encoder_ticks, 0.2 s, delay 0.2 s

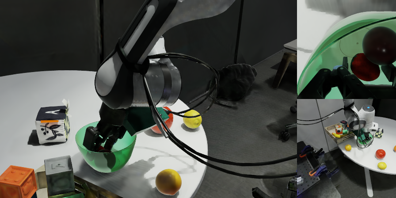R joints -20 48 14 -109 18 174 -19, 677 -73 28, 33 14 -93, 14 97 20, 60. Camera 197 559 576, 42 -79 -45, -88 -47 0
1817,2596,2210,809,2249,4028,1830,60

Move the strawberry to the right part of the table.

1816,2597,2210,813,2243,4024,1833,59
